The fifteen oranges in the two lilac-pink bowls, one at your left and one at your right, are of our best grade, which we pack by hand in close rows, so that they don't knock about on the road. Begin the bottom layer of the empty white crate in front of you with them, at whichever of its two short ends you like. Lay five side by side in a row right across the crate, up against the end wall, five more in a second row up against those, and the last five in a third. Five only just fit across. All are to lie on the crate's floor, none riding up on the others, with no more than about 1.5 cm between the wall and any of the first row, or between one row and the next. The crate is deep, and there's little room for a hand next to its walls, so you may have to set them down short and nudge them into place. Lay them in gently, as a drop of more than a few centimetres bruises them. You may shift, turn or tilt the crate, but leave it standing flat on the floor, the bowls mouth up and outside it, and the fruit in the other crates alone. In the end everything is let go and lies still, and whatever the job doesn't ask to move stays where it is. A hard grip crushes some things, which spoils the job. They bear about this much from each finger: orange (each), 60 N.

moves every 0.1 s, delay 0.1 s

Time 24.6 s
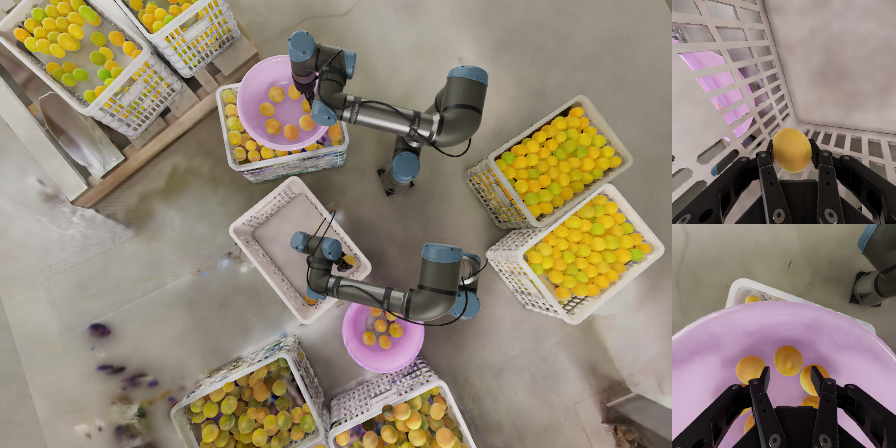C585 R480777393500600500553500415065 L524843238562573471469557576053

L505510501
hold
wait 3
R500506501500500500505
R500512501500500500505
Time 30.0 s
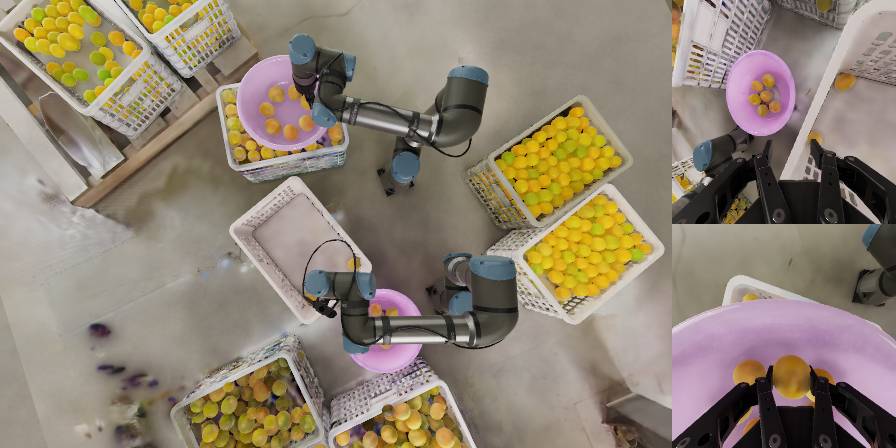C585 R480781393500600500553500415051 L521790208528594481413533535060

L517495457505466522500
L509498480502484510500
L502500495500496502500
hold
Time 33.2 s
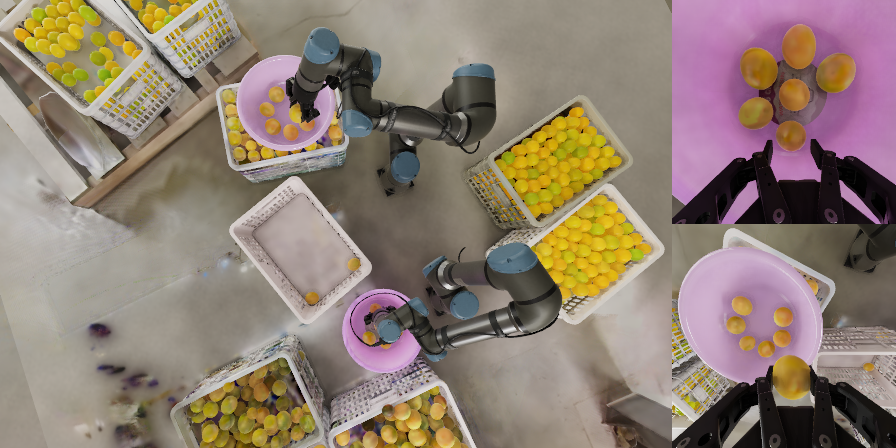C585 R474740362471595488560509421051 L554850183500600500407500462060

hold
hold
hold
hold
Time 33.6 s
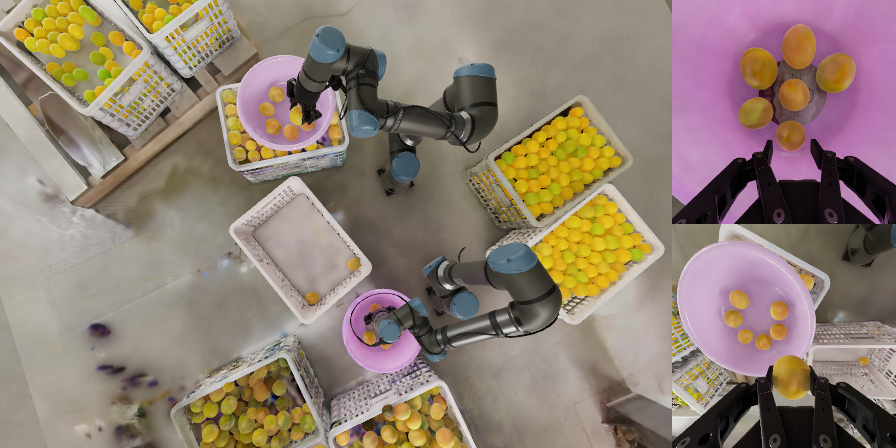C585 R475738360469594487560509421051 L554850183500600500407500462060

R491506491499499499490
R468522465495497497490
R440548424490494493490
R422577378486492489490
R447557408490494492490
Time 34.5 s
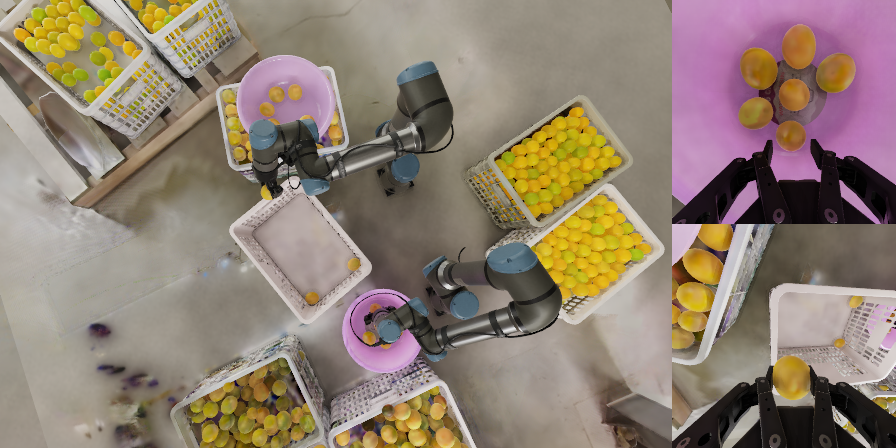C585 R446773304489593465569482429051 L554850183500600500407500462060

R533608349493492480490
R534599364495492482490
R556594382497493482490
R575594392499494482490
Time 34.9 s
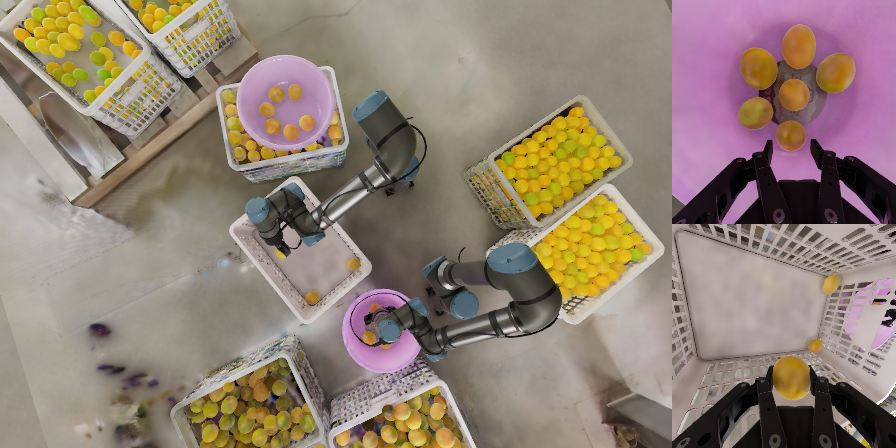C585 R454811249516589457568459439051 L554850183500600500407500462060

R570585404500494483490
R568569433501495486490
R561556451502496489490
R565557451502495488490
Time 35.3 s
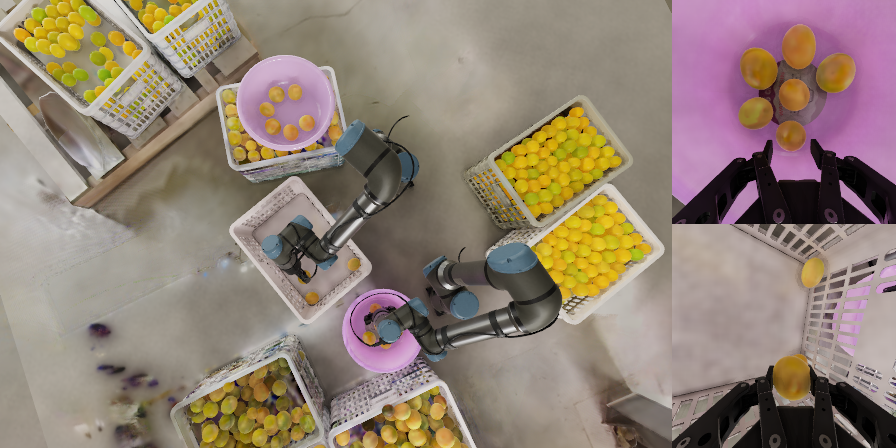C585 R479839219535584459563446444051 L554850183500600500407500462060

R530525480502498495490
R508507495
hold
hold
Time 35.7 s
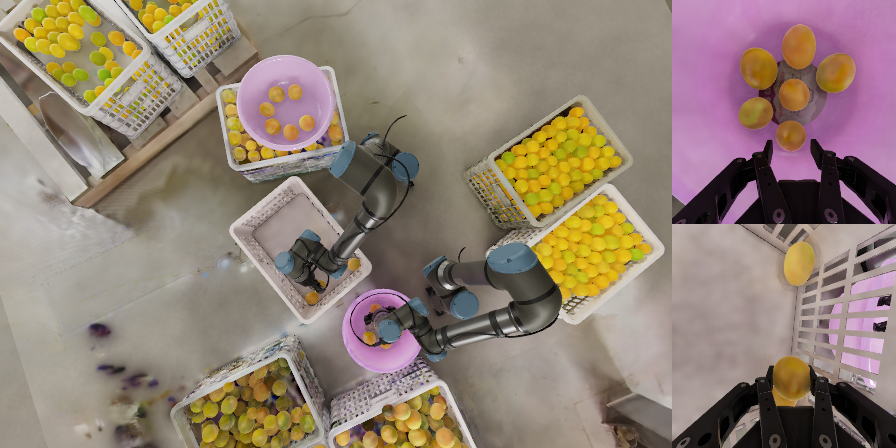C585 R491850210542582461560443444051 L554850183500600500407500462060

hold
L500504500500500500511
L499509500501500500511
R502505498 L500513500501500500511
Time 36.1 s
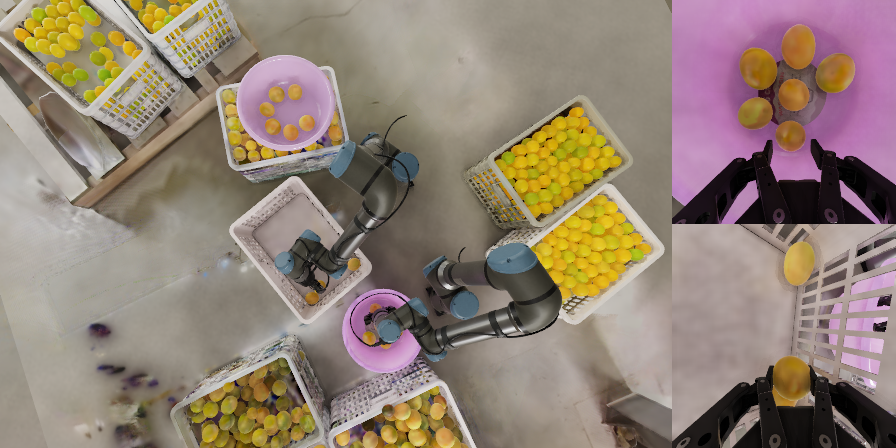C585 R491850210542582462560443444051 L554850183500600500407500462065

R503510495 L500512500
R504514494 L501510500
R503514494 L501512500
R503513494 L501515500
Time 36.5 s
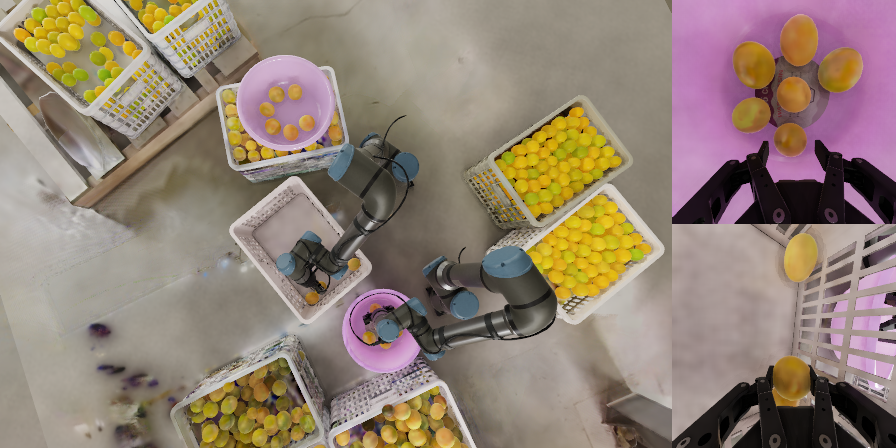C585 R492853208542582461560443444051 L554854183500600500407500462071

R502511495 L501514500
R502510495 L501512500
R502510496 L501512500
R502509496 L501512500
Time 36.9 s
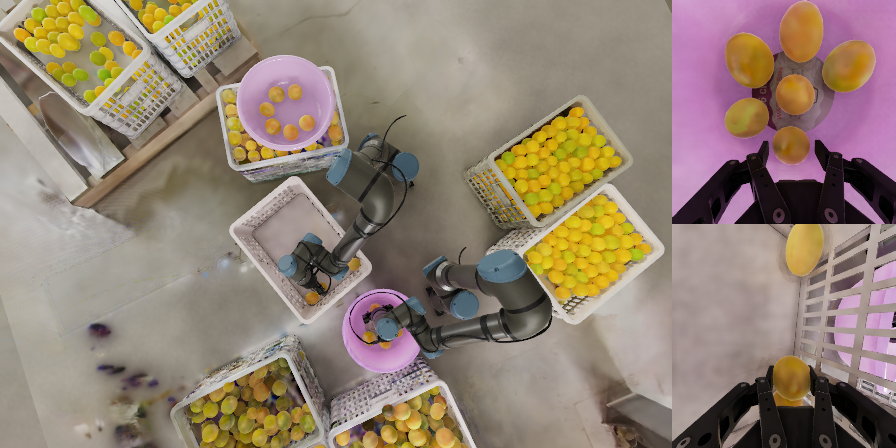C585 R493856207542582461560443444051 L554859183500600500407500462071

R501507497 L501509500
R500505499 L501505501
R500504499 L501503501
R499503500500500500514 L501501501500500500460
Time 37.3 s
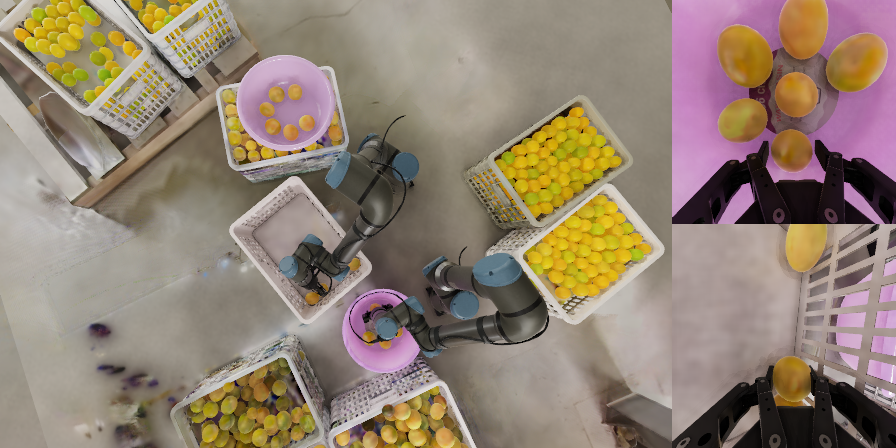C585 R493858205542582461560443445051 L554861183500600500407500462071

R499502500500500500507 L501500500500500500460
R499501501500500500507 L501499500500500500460
L500498500500500500460
L500497500500500500460
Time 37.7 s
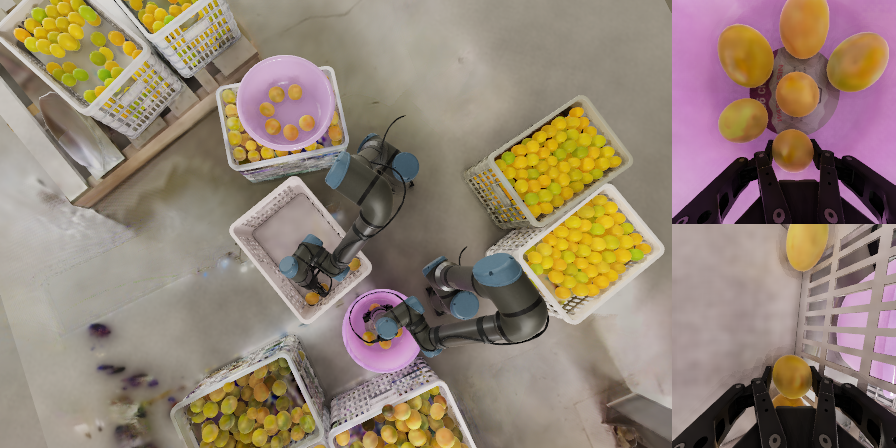C585 R494859205542582461560443445059 L554861183500600500407500462056

L500497500500500500460
L500496500500500500460
L500496500
R498496503 L500492500
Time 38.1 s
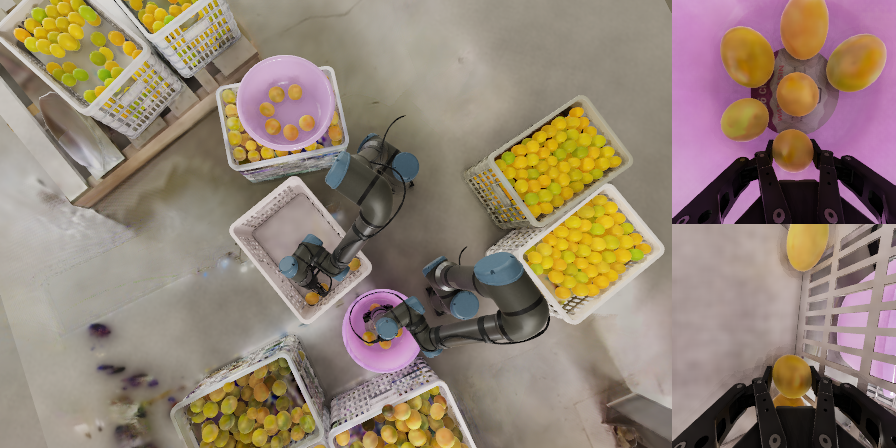C585 R493859206542582461560443445058 L554860183500600500407500462056

R496491505 L500489500
R494487507 L500486500
R494486507 L500486500
R494485507 L500486500
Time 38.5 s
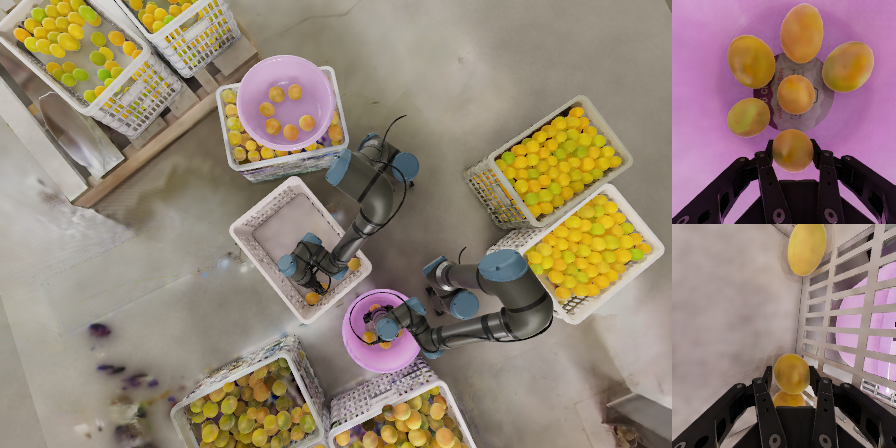C585 R492856207542582462560443444058 L554857183500600500407500462056

R495485507 L500486500
R497489503 L500491500
R499495501 L500496500
R500498499
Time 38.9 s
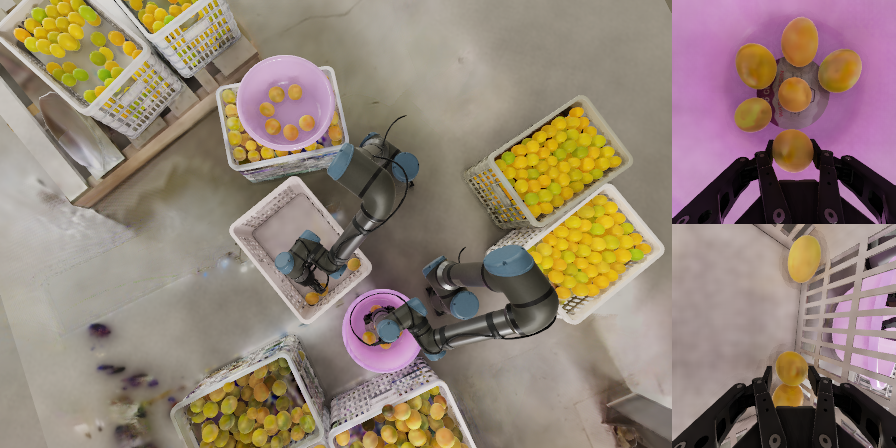C585 R490853210542582462560443444058 L554853183500600500407500462056

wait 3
R491491505500502500500
R467471521501507503500
R435441548502515506500
R410410582504524510500
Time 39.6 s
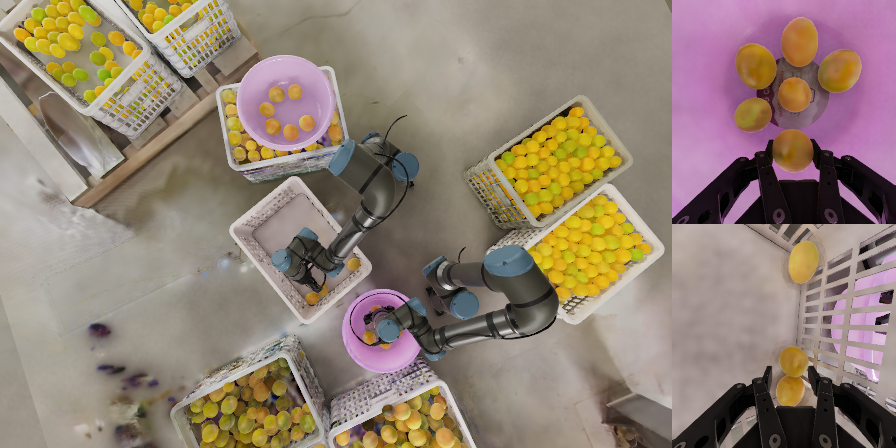C585 R484846214539583460558444441058 L554853183500600500407500462056

R436433564503518507500
R436420587504522508500
R439403619506526509500
R446411608505524508500
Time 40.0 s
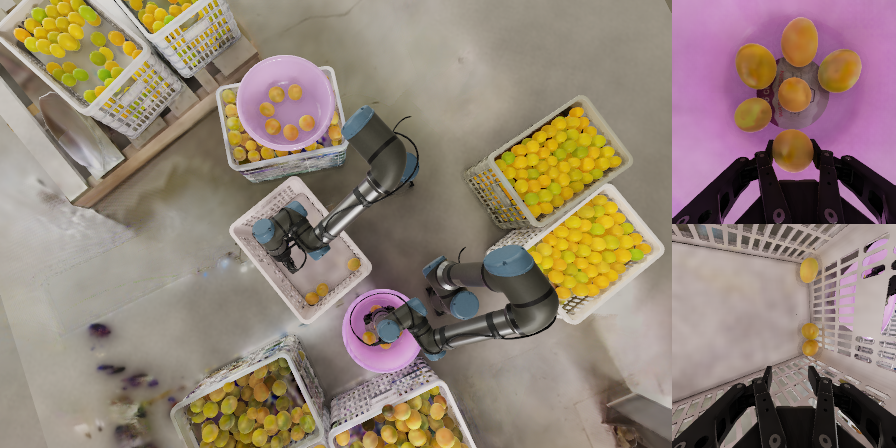C585 R458819242519588456546453425058 L554853183500600500407500462056

R466409622506525508500
R486403643507529508500
R489411629506526508500
R513419622506524508500
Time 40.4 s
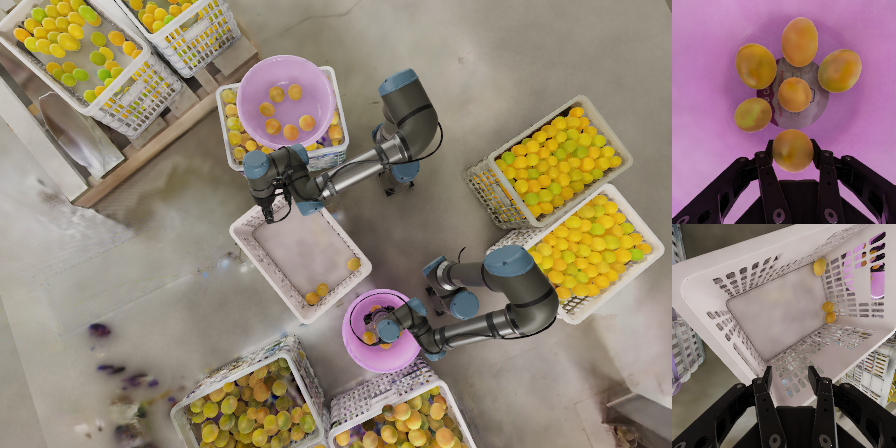C585 R445782291494592461521463409058 L554853183500600500407500462056

R533424621507525507500
R531431608506522506500
R538446585505519504500
R538459567505515503500
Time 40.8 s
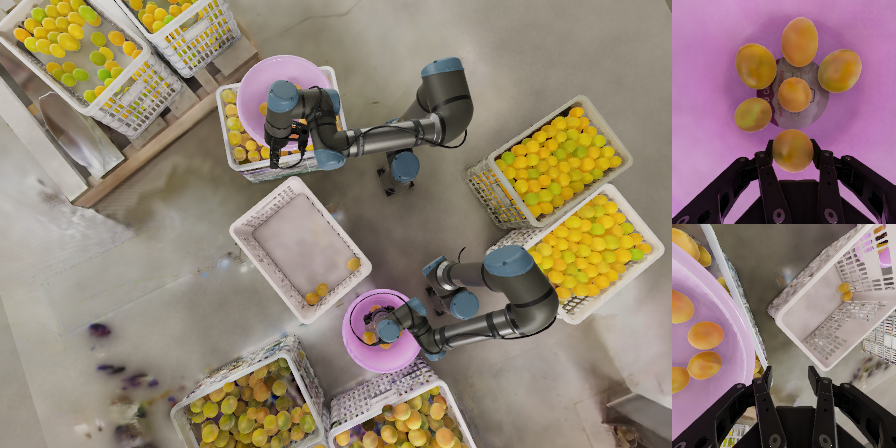C585 R453757330478593472498471404058 L554853183500600500407500462056

R541457569505516504500
R520482529502507502500
R505496507
hold
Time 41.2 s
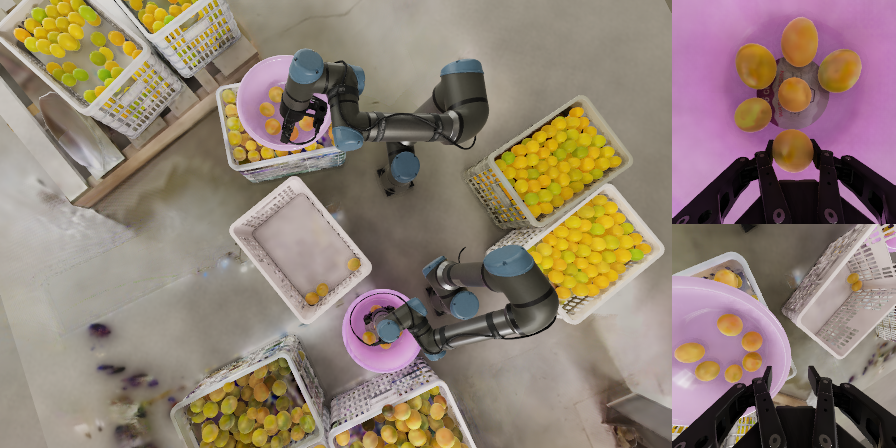C585 R464746348471594480485475404058 L554853183500600500407500462056

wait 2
R508537530506504491500
R536601583516511474500
R534593577515510476500
R543581569513508477500
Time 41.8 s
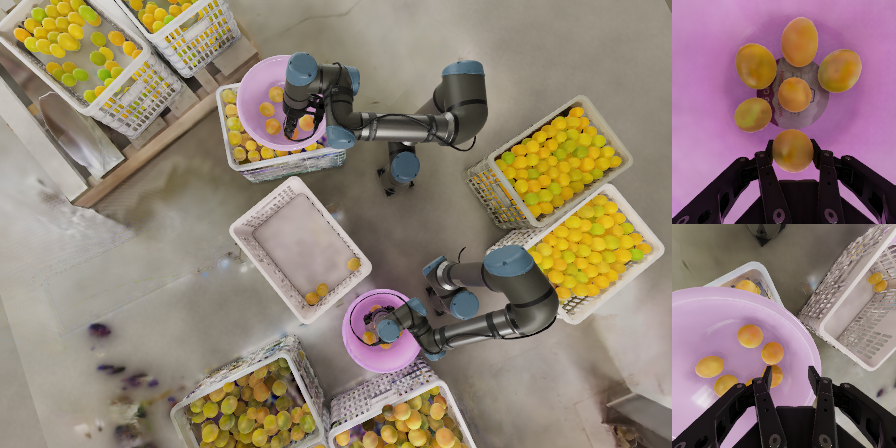C585 R470765364486599492475488404058 L554853183500600500407500462056

R520530527505502490500
R517525521504502492500
hold
hold
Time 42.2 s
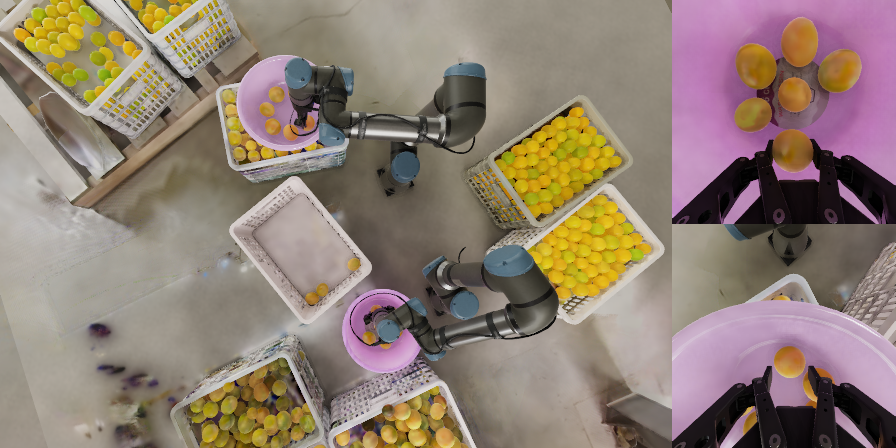C585 R478779376500600500469500405058 L554853183500600500407500462056

hold
hold
L492489499501501502490
L473460498502501506490
L451419498504502512490
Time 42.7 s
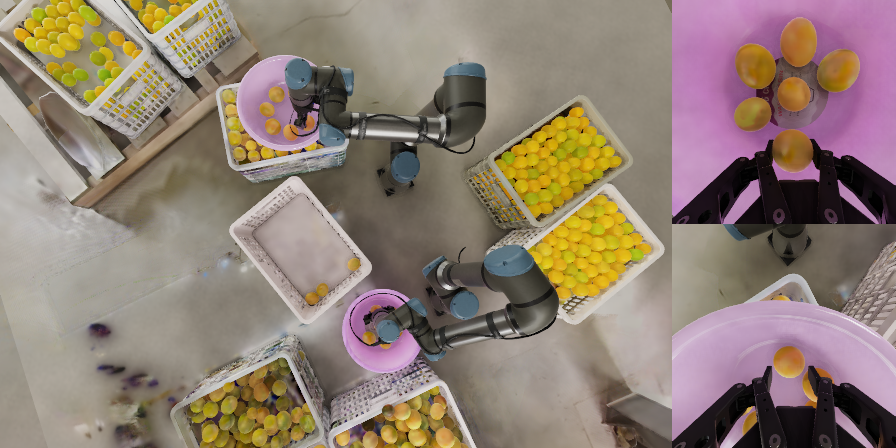C585 R478779375500600500469500405058 L552850183499600501407499463056

L442384503505502516490
L450368512505503517490
L467377519504503515490
L483413517503502510490
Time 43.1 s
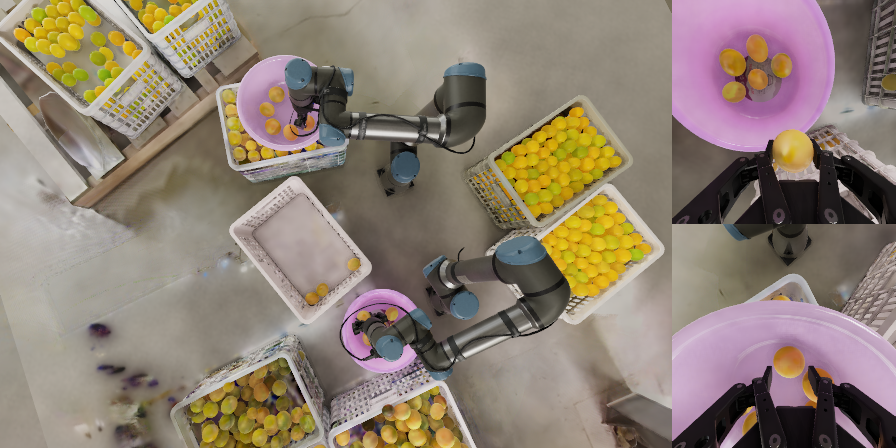C585 R478779375500600500469500405058 L536817184483598506408486464056

L494458509502501505490
L499489503
L500500500
hold
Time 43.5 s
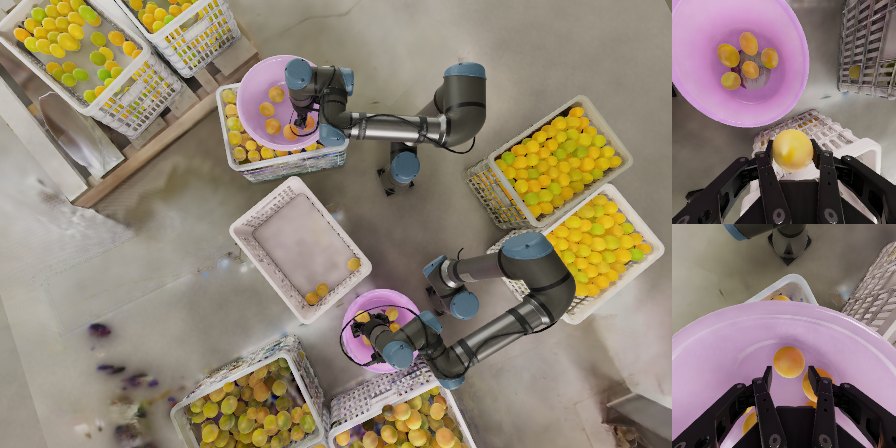C585 R478779375500600500469500405058 L531795188474596509408479466056

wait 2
L499499501500501499490
L494496504499506497490
L488491509499513494490
L482487515498520491490
L477484521498526488490
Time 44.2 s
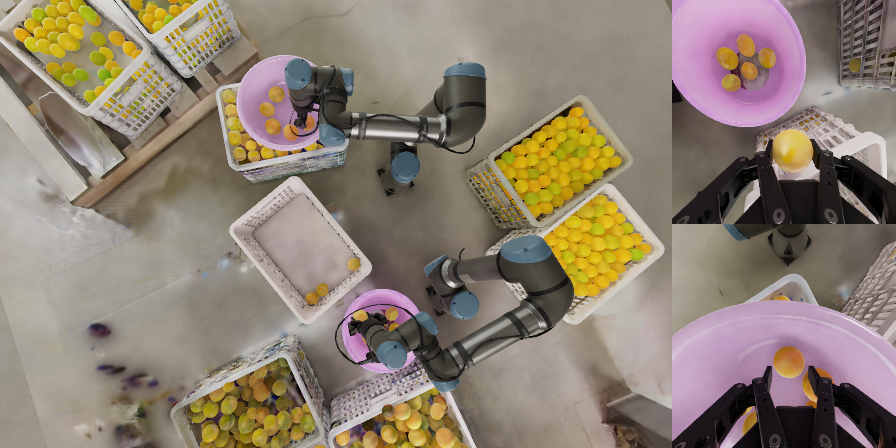C585 R478779375500600500469500405058 L529793190480597511405483475056

L473484527498531487490
L470485532499534485490
L470488537499536485490
L471491541499537484490
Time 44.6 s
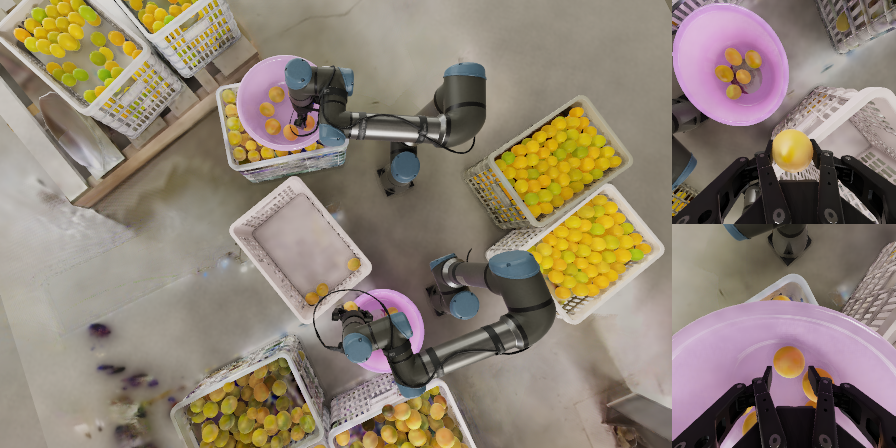C585 R478779375500600500469500405058 L519787200501599513401500513056

L473494543499537485490
L476496544499535485490
L480499542499532486490
L485501537500527488490
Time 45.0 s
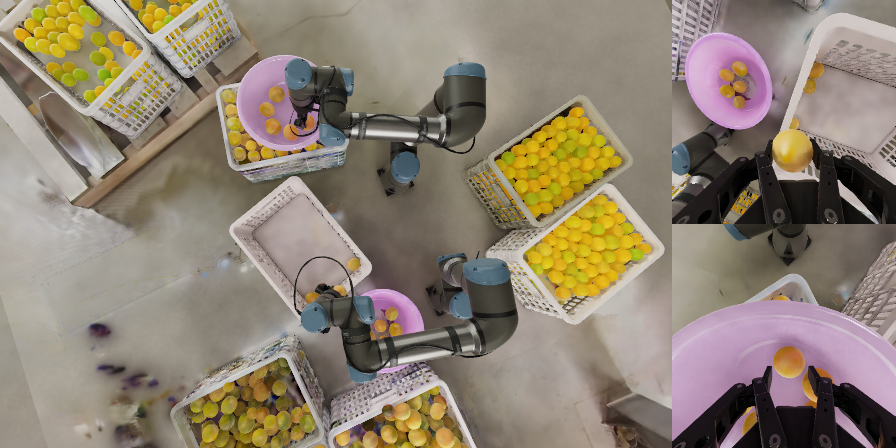C585 R478779375500600500469500405058 L510785215524597506418517555056

L490502529500521491490
L494501519500513495490
L498501509500506497490
L499500502
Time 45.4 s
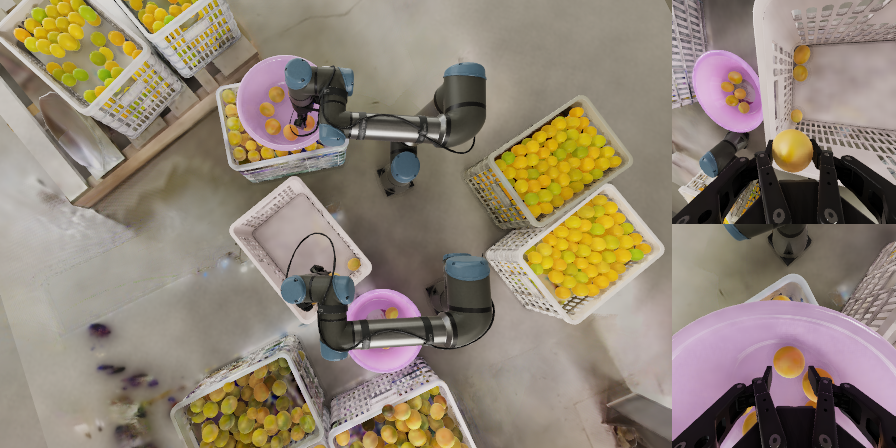C585 R478779375500600500469500405058 L506785224535594499436525572056

hold
hold
hold
hold
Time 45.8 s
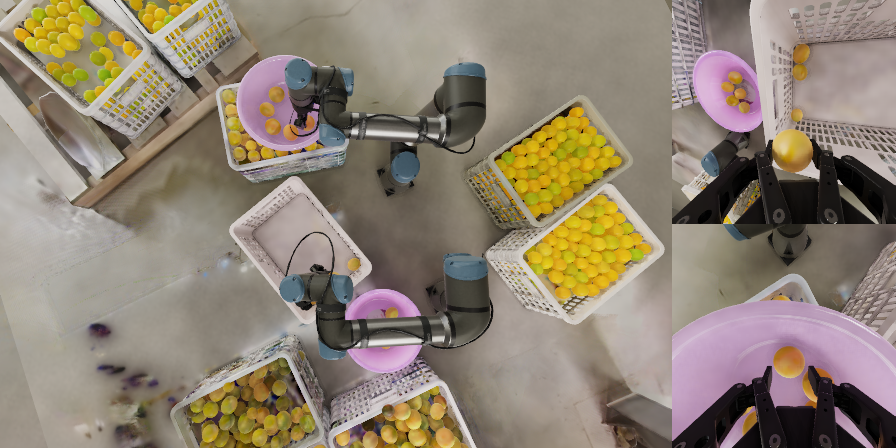C585 R478779375500600500469500405058 L506785225536593499436525573056

L498521501496501498490
L497570504487503493490
L503630508475507489490
L505602507480506491490
L516610507477508492490
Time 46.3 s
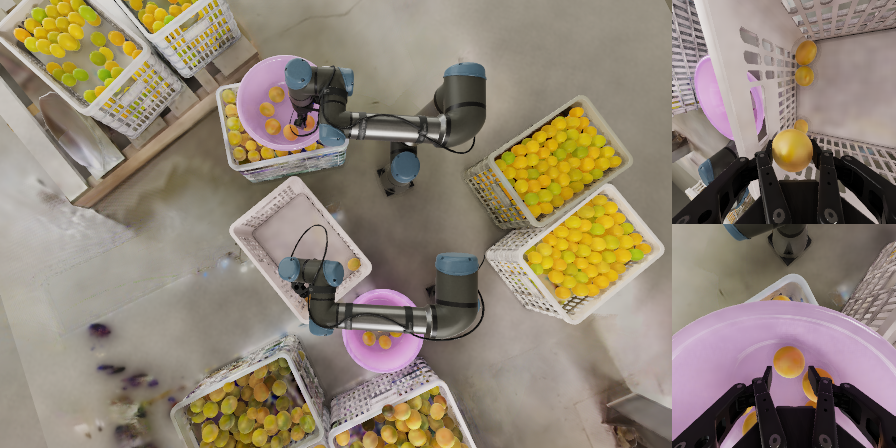C585 R478779375500600500469500405058 L506813226543588480443544569056

L523603505477509494490
L529609505476510494490
L516550501488505498490
L505513500497501500490
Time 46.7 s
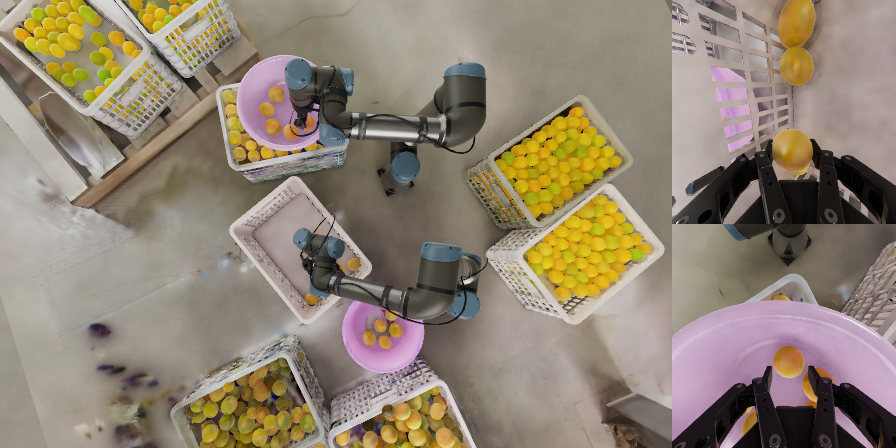C585 R478779375500600500469500405058 L513847228546576454453565560056

hold
hold
hold
hold
